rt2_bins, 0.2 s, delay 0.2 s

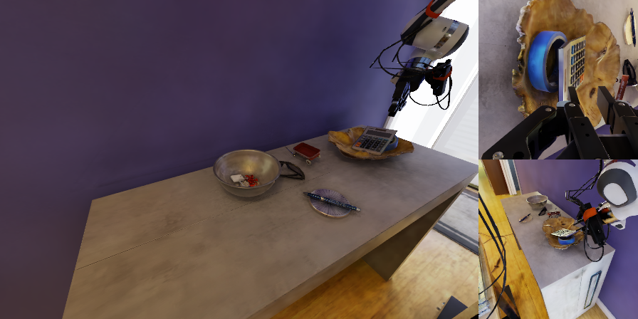R 541 -157 139, -17 72 -67, -2 68 73, 26. Camera 221 715 382, 74 -41 -53, -50 -86 -2

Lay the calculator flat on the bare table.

0 125 135 118 132 128 128 180
